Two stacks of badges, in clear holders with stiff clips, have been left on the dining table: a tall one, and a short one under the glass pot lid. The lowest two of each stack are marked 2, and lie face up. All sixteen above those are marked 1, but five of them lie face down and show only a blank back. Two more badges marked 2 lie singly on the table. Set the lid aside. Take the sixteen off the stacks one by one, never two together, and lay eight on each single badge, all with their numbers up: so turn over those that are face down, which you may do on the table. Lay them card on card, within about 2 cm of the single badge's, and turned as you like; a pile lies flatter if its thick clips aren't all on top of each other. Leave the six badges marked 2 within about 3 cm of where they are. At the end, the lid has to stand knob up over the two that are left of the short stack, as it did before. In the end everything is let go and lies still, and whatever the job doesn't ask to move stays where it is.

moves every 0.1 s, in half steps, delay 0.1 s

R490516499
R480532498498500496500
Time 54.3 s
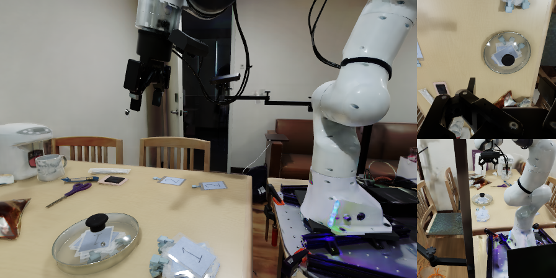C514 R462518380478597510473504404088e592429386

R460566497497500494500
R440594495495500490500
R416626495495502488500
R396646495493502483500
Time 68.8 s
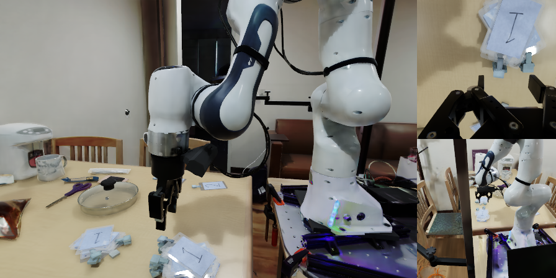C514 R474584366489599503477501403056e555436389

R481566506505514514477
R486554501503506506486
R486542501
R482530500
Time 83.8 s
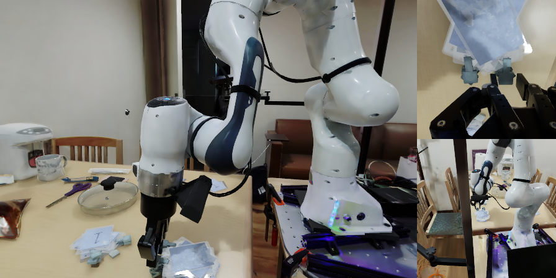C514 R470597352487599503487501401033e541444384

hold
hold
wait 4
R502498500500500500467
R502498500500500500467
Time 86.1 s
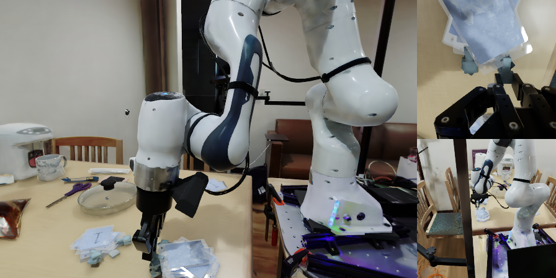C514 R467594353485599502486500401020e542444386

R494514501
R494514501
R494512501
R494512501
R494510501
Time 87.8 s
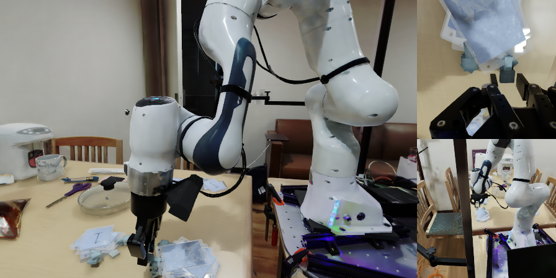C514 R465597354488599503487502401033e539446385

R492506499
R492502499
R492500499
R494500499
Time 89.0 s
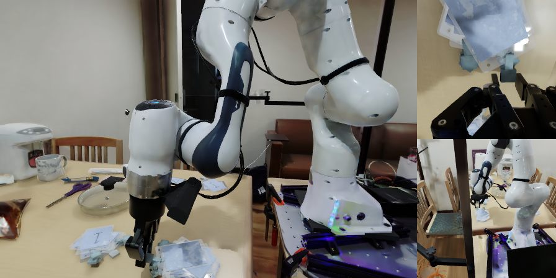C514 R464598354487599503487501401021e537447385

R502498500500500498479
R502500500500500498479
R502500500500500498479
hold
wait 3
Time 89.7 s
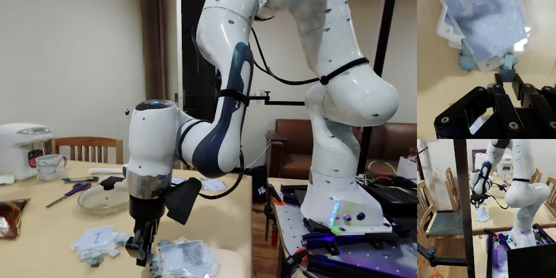C514 R464598353487599502487501401021e538447385

R502478504
R502456502
R509442517504476498490
R517430534506454499490
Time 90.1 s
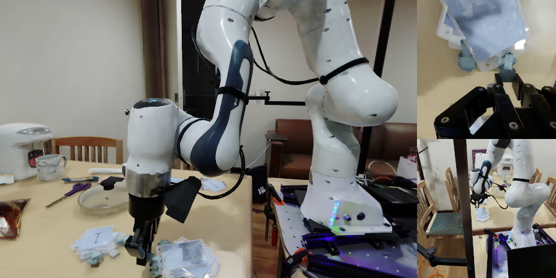C514 R464596353488599502488500401021e539445387

R535442559508424497490
R551456581511402493490
R562470594511386491490
R565476592511382491490
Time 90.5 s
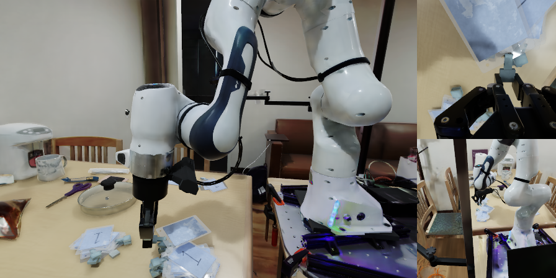C514 R468590363492600500537503407021e545441393

R552480569508408495490
R551480566508408497490
R538482545506432499490
R542480554506422497490
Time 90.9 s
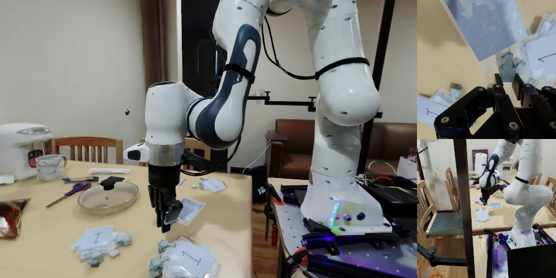C514 R473589371494600499570503429021e549439397

R533480543506440499490
R538480555506426499490
R530482547506440501490
R537480557506426499490
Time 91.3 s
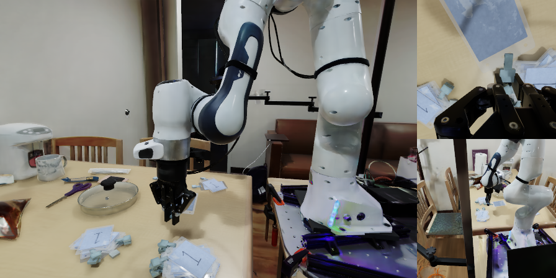C514 R478588377497600498590502456021e553437399

R532482549506440499490
R535474557494428498490
R541466564482416497490
R535454557464426495490
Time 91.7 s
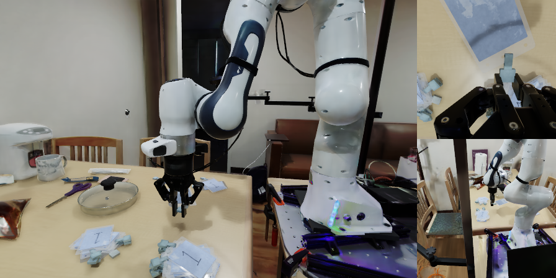C514 R482587382501600495599498485021e557435400

R528454549462442497490e549480488
R523442540442452493490
R512432525423468489490
R497424514409480486490
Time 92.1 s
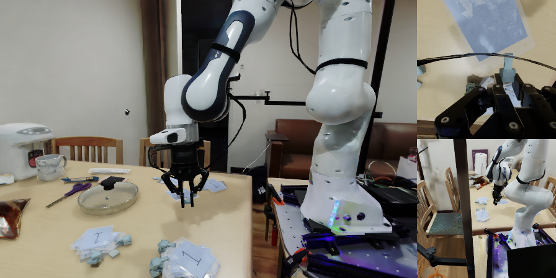C514 R488582387511596473599491509021e561434403

R483424507403490486490
R476436502401496484490
R476454498399500480490
R476466498398502477490e430622693
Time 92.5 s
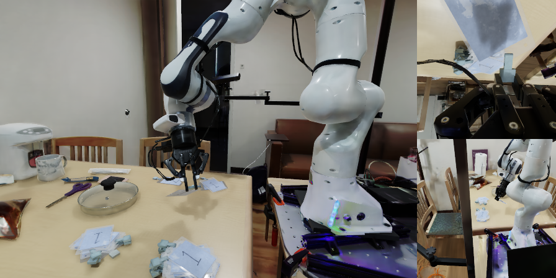C514 R489570387522571434597487519021e558440418

R476476500398504475490e428650691
R478484502398504473490
R477490506406504476490
R477494508412504477490
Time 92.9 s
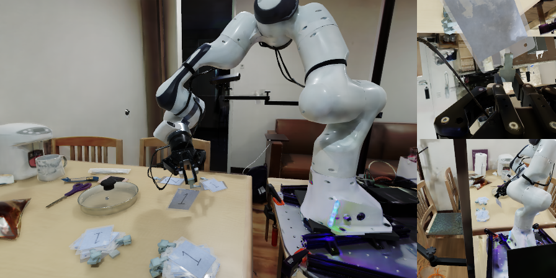C514 R488564386528528408596485525021e551457440

R476514520435502483490
R477530530455502486490
R476540544477500492490
R479542554490496495490
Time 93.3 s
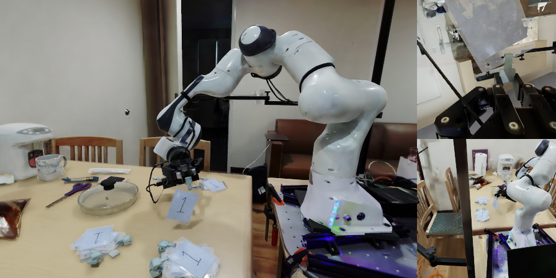C514 R486564389527497404595487527021e547476454

R481538565500494496490
R484538569504490496490
R486540571506488495490
R488544571508488495490
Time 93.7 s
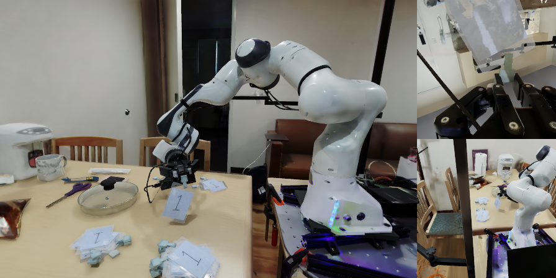C514 R482565398527493404596489527021e545484457

R488550569514486497490
R488554569518486500490
R488556567526484502490
R488556567532482503490
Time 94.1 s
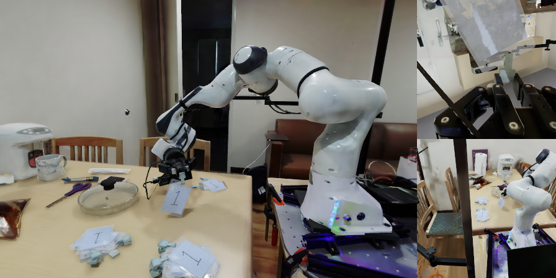C514 R479568408529498404595491529021e544488458

R491558561547482508490
R491560555563480513490
R494568552579482521490
R491578555590482528490
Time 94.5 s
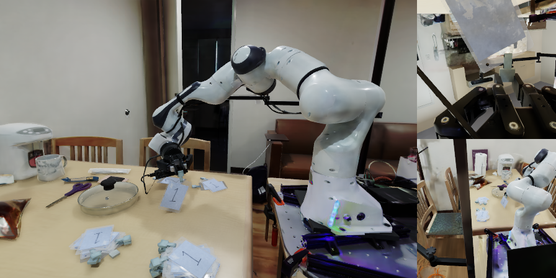C514 R477569414536514408593491535021e542484455

R491586557598484532490
R499596562601484537490
R505606565601484539490
R508614569601484543490
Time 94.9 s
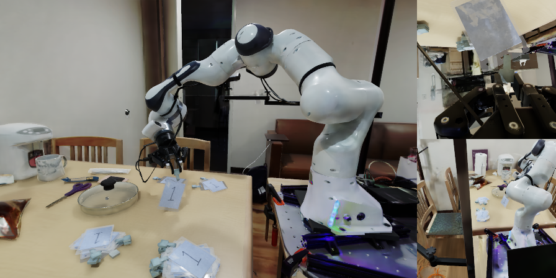C514 R474571418536550421593490536021e544468446

R508622573601484545490
R508630573598482546490
R510640569596482546490
R513646557591484544490
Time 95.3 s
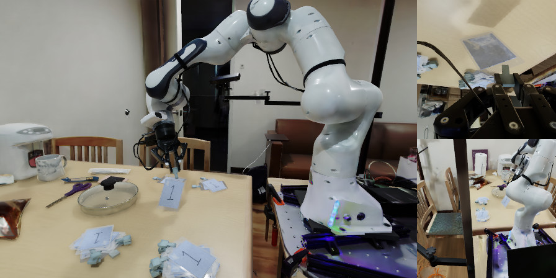C514 R471576428526584453592492538023e548453435

R519642534577486539490
R526618520566490532490
R520580522552494526490
R512552529542496524490
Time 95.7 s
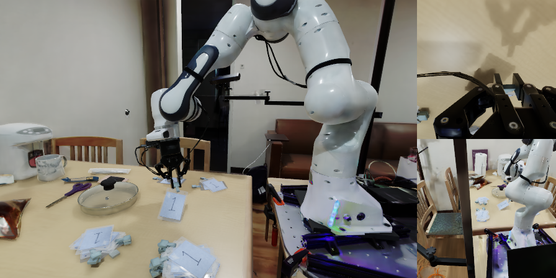C514 R472595431513598484591494541022e547449427

R506534529534498521490
R502528528529498518490
R502516520521498514490
R503506514515498509490
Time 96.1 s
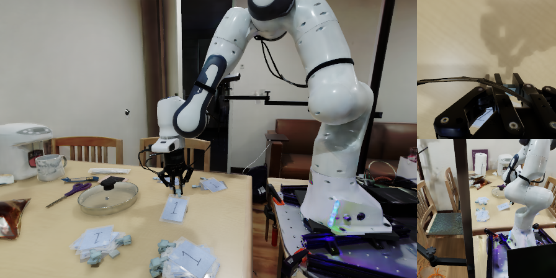C514 R472601434506600497591496541022e545449425

R501500510509500507490
R501498508507500507490
R501498508507500507490
R501498508507500507490
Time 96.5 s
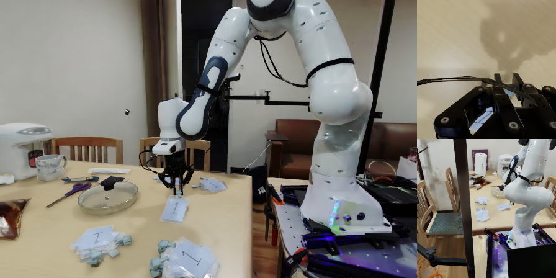C514 R472601434505600498591496541022e544449424

R501496506508500505490
R502496504
R502496502
hold
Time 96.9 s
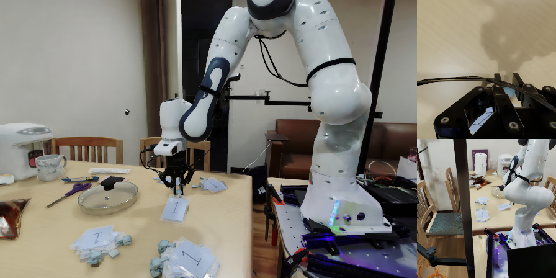C514 R472601435503600501591497541022e544448423

hold
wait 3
R498482500
R498464500
R517446513496512502490
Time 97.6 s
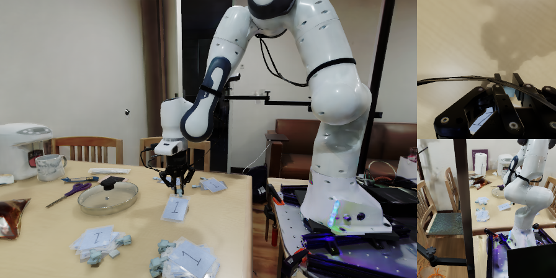C514 R472600436503600502591497541022e546447422

R540434525494524501490
R586444553490546503490
R620458576488562503490
R645474590484574505490
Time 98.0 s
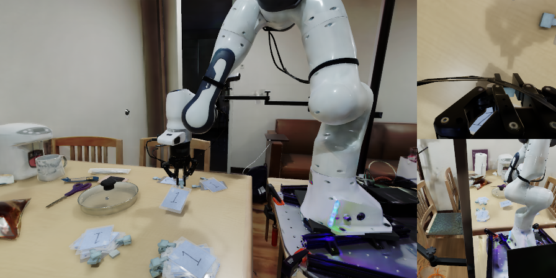C514 R481592444500600499598500517022e554442421

R650484597483580509490
R649496595481584510490
R645504594481586508490
R635514590481586508490
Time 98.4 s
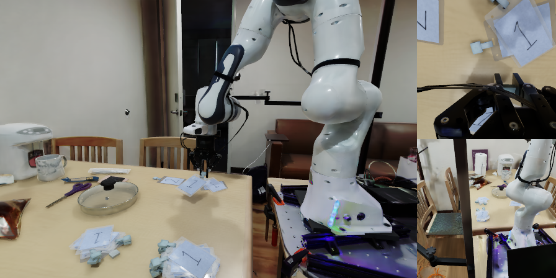C514 R502592459495600492597503478022e563438422

R627520589479586506490
R608524579481576506490
R592524572483566507490
R560530549486546505490
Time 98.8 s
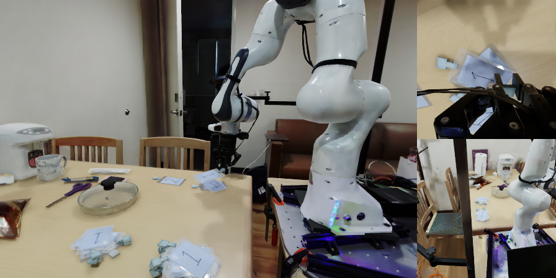C514 R521594473489599488579502439022e570438426

R536538531488532505490
R509544515490518505490
R491550509494510505490
R483546507496504506490
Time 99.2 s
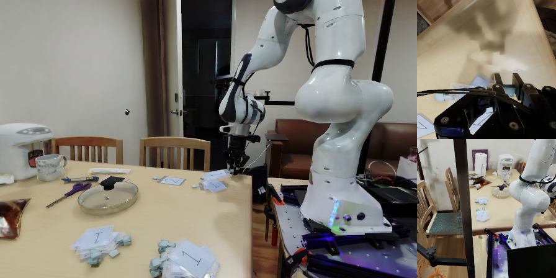C514 R528598476487598487571500429022e572440430

R483540507496502506490
R483532509496502506490
R483526509496502506490
R483520511496502506490
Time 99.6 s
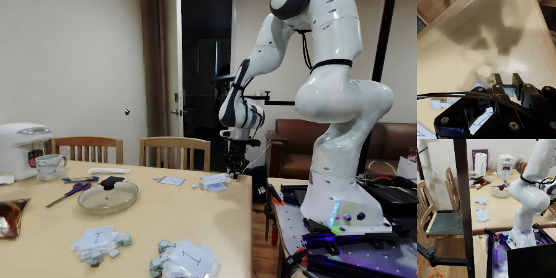C514 R528603475487598486570500429022e571442434

R485514509496500504490
R487512509
R487510509
R487510507
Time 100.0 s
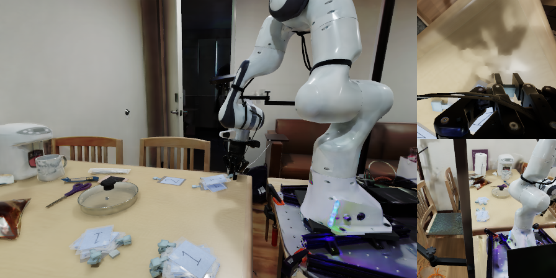C514 R527603476486598486570500428022e571443435

R488510505
R492508501
R494504498
hold
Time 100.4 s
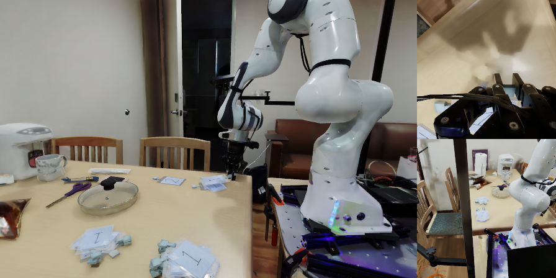C514 R526605477485598485570500428022e570444437

R500496496
R500494496
R500494496
R500494496
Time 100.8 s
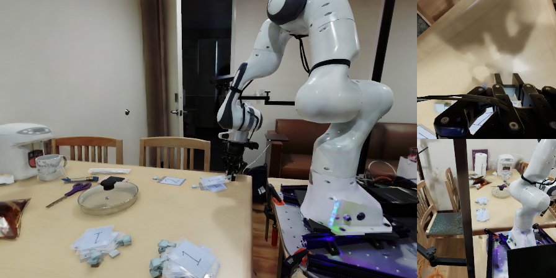C514 R526605477485598485570500429022e570444437

R502494498
R502494498
R502494498
R502494500
R502496500
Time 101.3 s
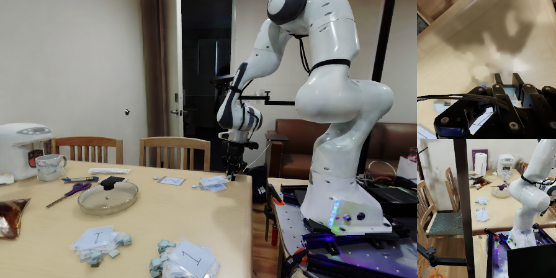C514 R526605477485598484570499429022e570444437

hold
hold
R502500496
R502500496
R502500496500502500540
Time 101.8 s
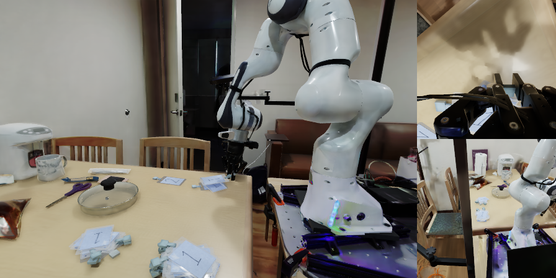C514 R526604477485598485570500429022e570444437

R502500496500502500540
R502482498500502500540
R500466498502500500540
R482452472502506498540
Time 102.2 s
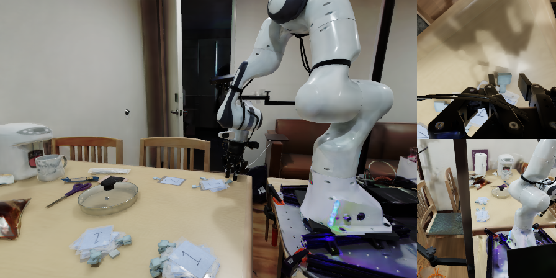C514 R526602477485598485570500428052e570442434

R466444445502514496540
R442452403501524494531
R424460373503532490522
R412466354503536488514
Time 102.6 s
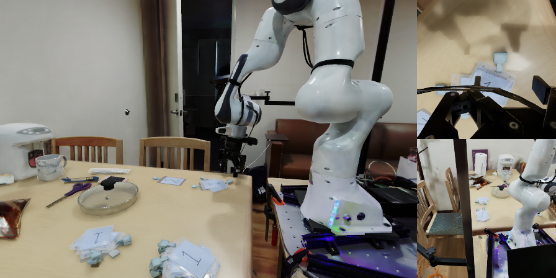C514 R517596463486598484562496422086e568438425

R408470352507540489505
R408472356509542489500
R410474358509544489500
R413474360509544491500
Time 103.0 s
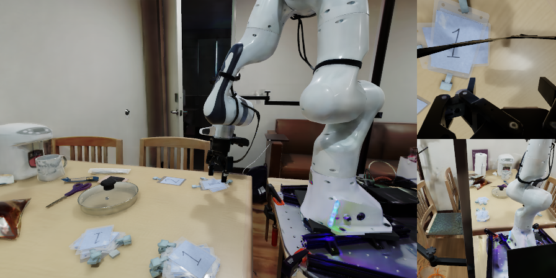C514 R505593442490599486548493412088e564435414

R415474360511544491500
R422476357511544493500
R426476351511544493500
R435476346510546495500
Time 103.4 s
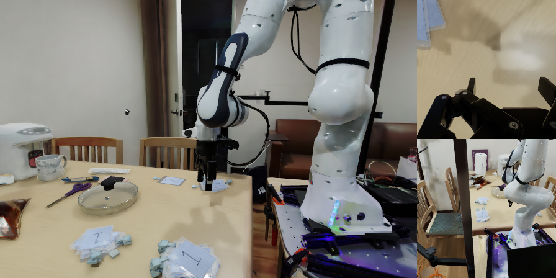C514 R494590419494599490528492404088e562434404

R441476343510546495500
R445474339510548495500
R448474335508548495500
R448474335506548495500
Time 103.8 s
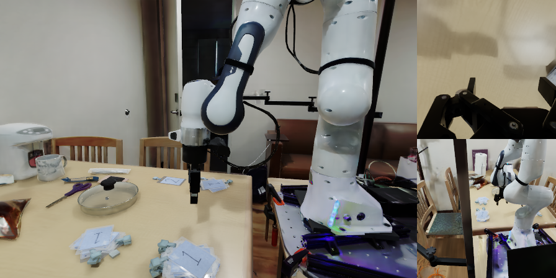C514 R487587395496600496505496400088e562433396

R447474337506546495500
R452478357504542494500
R454484374504536494500
R460494404502528494500
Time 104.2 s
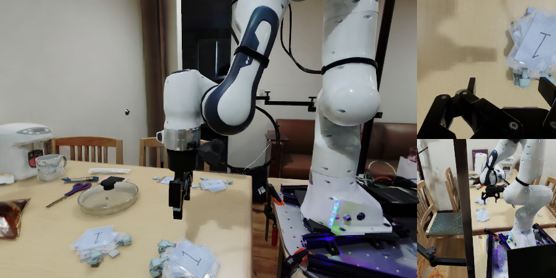C514 R482582372498600499484499401088e562433392

R466502427502522496500
R472508455500514496500
R478512474500508498500
R481512484
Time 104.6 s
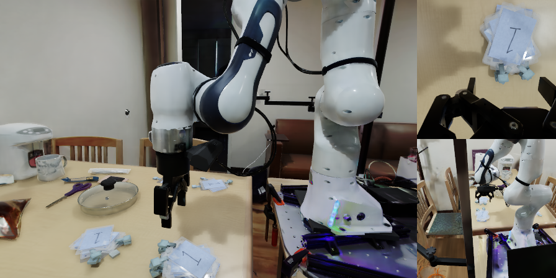C514 R480581365499600500475500403088e560434390

R485512489
R485510489
R485510489
R487508489
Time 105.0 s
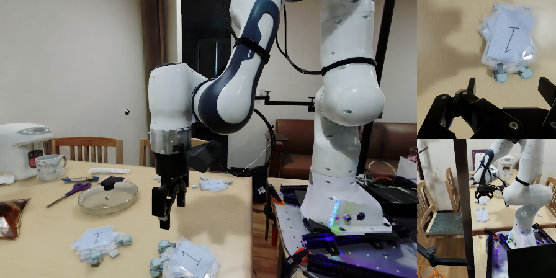C514 R479581364499600500475500403088e559434390

R491508491
R494504496
hold
hold
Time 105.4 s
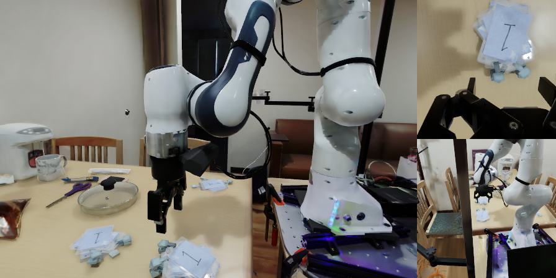C514 R478582363500600500475500403088e556435391

hold
R502498502
R502498502
R502498502
R502498502
R502498502
R502498502
R502498502
R496514506504490504460
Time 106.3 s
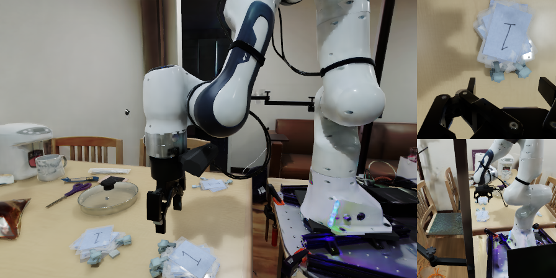C514 R478582363500600500475500403088e556435391

R487530507507482509460
R477550508509474515460
R470570501508468519460
R474572494503474516467
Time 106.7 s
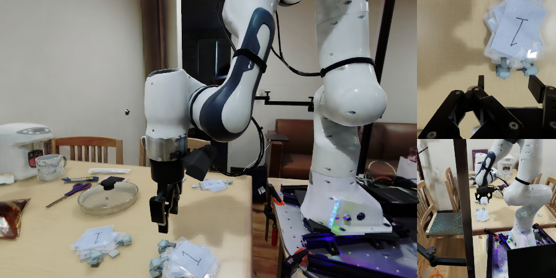C514 R475587367493599508488507401052e552437391

R481568488499480512477
R483554485495490508486
R483542483494494505500
R483530483494498503500
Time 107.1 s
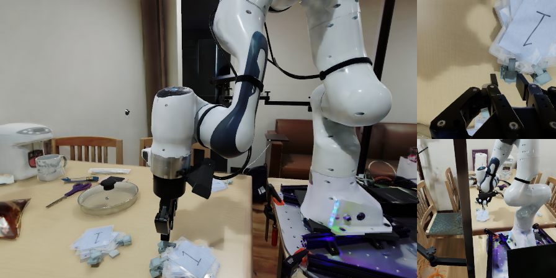C514 R474593368489599510494509401033e547440391

R488522481492498501500
R490518481492498501500
R491516483492498501500
R491516483492498503500
